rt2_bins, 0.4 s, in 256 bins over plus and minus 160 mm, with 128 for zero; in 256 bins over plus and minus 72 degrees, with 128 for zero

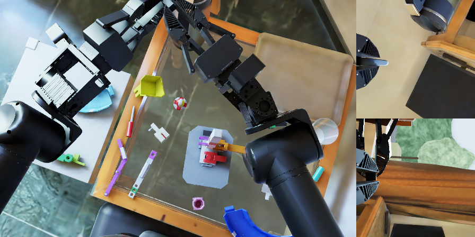R 475 125 440, 50 86 14, 86 -51 6, 13. L 484 161 431, 89 -45 1, 17 36 92, 13. Camera 172 16 1086, 18 6 -98, 31 -95 0

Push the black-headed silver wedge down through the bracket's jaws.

0 128 128 128 128 128 128 255 127 126 127 128 128 128 255
